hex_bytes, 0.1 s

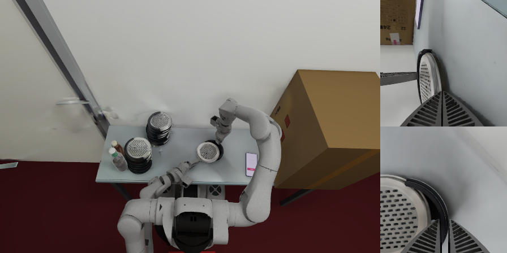R 227 1254 658, 1 100 0, 73 -1 69, 11. L 87 1275 536, 69 39 61, -29 92 -25, 0. Camera 1295, 2 85 53, 100 -3 0

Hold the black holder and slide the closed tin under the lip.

800800800800800800EB58027F5825800800800FFF
